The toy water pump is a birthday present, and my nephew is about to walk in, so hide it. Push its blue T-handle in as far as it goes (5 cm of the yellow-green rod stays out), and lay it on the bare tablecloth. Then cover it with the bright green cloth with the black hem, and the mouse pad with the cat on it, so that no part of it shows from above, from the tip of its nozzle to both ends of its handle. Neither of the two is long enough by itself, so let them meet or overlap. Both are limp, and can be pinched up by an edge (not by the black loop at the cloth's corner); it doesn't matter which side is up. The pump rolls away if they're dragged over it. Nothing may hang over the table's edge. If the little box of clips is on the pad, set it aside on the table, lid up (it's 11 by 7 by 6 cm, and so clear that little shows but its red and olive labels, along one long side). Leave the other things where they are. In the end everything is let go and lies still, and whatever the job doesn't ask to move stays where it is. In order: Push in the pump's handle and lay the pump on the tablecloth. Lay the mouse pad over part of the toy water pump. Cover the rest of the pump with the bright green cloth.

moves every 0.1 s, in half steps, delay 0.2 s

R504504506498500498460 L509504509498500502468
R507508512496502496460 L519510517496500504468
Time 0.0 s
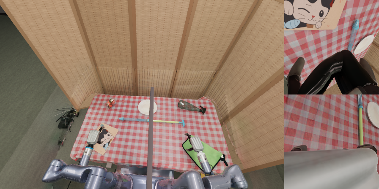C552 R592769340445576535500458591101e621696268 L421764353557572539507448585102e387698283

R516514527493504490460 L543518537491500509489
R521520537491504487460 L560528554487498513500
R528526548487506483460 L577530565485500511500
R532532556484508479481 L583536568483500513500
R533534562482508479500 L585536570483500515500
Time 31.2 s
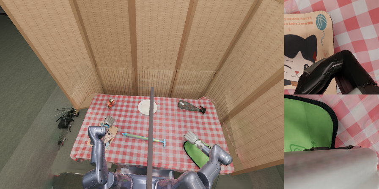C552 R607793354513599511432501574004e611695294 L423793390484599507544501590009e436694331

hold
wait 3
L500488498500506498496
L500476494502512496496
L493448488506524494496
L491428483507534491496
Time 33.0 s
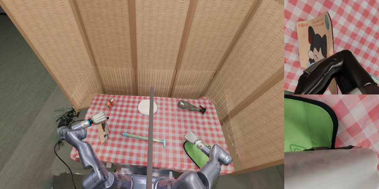C552 R607793354513598511432501574004e611695294 L423750380517596522591476533009e411684322

L587520478500532504496
L599538479500532504496e536504523
L607546476496532502496e538512521
L603546481498530502496
L603548481500528502496
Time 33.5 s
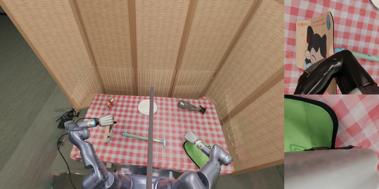C552 R607793354513598511432501574003e611695294 L441753374521596518597478503009e414688324

L601554479500526502496
L599558477498516502496
L599562477500508502496
L596564475498506500496
L595566477496504500496
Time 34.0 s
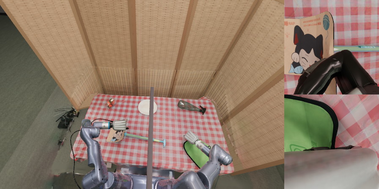C552 R607793354513598511432501574003e611695294 L467766369522596515597480483009e427694329

L593568479498504502496
L595570477498504502496
L589566478498504500496
L583562480500504500496e531546486
L565550485500504500496
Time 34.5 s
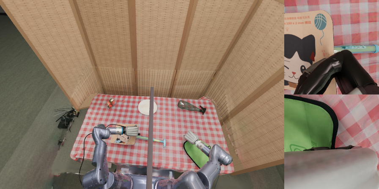C552 R607793354513598511432501574003e611695294 L490783363521597512596482480009e441702330

L551542488
L534528494502502500496
L526518494
L512508499
L504504500
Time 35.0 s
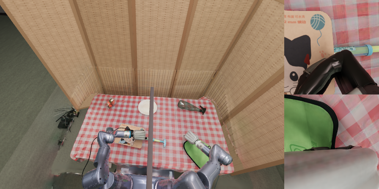C552 R607793354513598511432501574003e611695294 L503793360521597512596482477009e446711327

hold
hold
hold
hold
R496484498502496502500 L502500502498500500536
R492470495502490504500 L502500500500500500536
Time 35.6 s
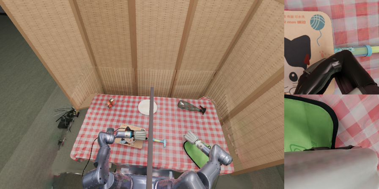C552 R607793354513598511432501574003e612694294 L504794360521597512595482476009e447711326

R483438489503480508500 L502486500502496500520
R475414486505474510500 L504474498498494500505
R473394486507470512500 L504442504498488500500
R471390482507468514500 L502422502500482500500
R473386484509466511500 L472430504498480498500
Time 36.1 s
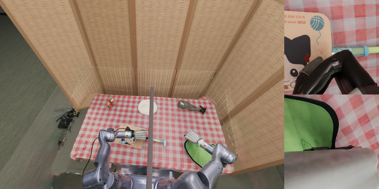C552 R602776351504599516420493560003e613686294 L504789360520597514597483481033e447704329

R473388484507466512500 L440448506498478498500
R471388484507466512500 L407468515498476500500
R471388484507466512500 L393478516498476498500
R463408487507466512500 L385484516500478500500
R453426493509464509500 L385484512500478500500
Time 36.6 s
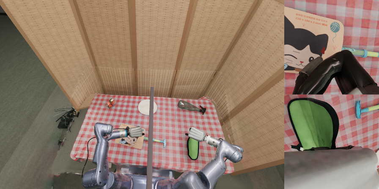C552 R595750347488597521408481535003e613675294 L492777362519597517598481498033e443690332

R436460501504478506500 L385484514500478498500e423492484
R420486508500492500500e481444509 L385484514500478498500e422494480
R409518511e477448512 L391484518502478500500
R397534519500502498500 L399484515500480500500
R391546520 L417488510500484500500
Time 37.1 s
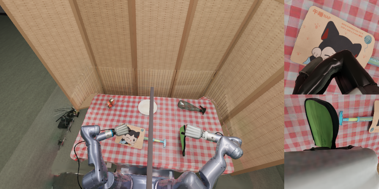C552 R580739346480596522404477517003e609668297 L463773366517597520596480518033e426689329

R391546520498500498500 L430490509502488500500
R391550518 L454492507500492500500
R391552516496500498500 L468494506500494502500
R393558516 L486496503
R395560516 L492498501
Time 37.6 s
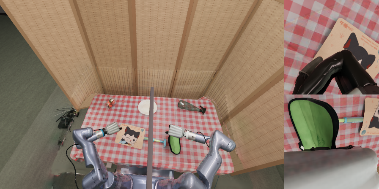C552 R554750352483596522404479518003e602666304 L446771368514597521594480529033e417689326

R399566513496500498500
R399568513
R401572511
R403574513
R405574515498498498500
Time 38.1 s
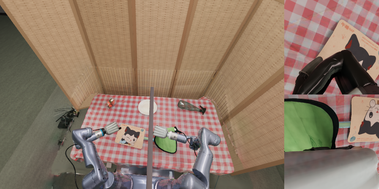C552 R529766357485597521404481519003e592678314 L445771368514597522593480530033e417688325

R405574513
R411572512
R419572510500500498500
R432560509
R444548506
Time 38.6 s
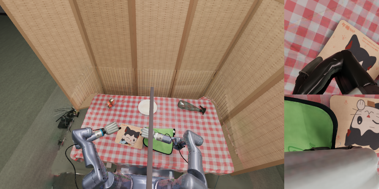C552 R507785361486597521403482518003e579696318 L445770368514597522593480530033e417688325

R462532505
R474522500
R486510499
R492504497
R496502498
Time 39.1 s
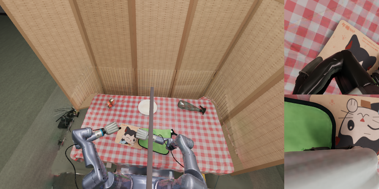C552 R497794363487597522403483518003e569707317 L445770368514597522593480530033e417688325

R496502496
R496502496
R496502496
R498502496
hold
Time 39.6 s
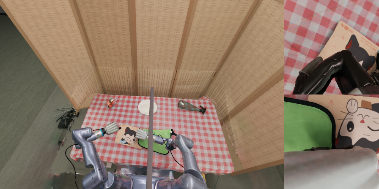C552 R497794363487597521403483518003e569707317 L445770368514597522593480530033e417688325

hold
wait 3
R500500500500500500540
R500500500500500500540
R500500500500500500522
R500500500500500500505
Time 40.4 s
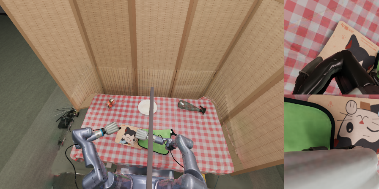C552 R496794363487597521403483518023e569707317 L445770368514597522593480530033e417688325

hold
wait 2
R498486500
R496472500500502500500
R498444506502506500500
R498424506502508500500
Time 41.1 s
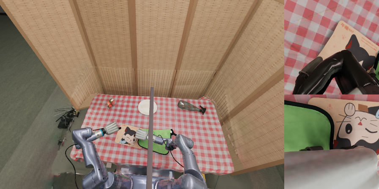C552 R496793362487597520403483519033e570705318 L445770368514597522593480530033e417688325

R528432502500508502500
R560448498500508502500
R596470499502510500500
R612482496504510500500
R620490493502510498500
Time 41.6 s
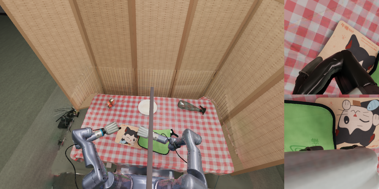C552 R503779362487597521405482526033e579693319 L445770368514597522593480530034e417688325

R618488493502510500500
R618486495502510500500
R620488493502510500500
R618488493502510500500
R618490493502510500500
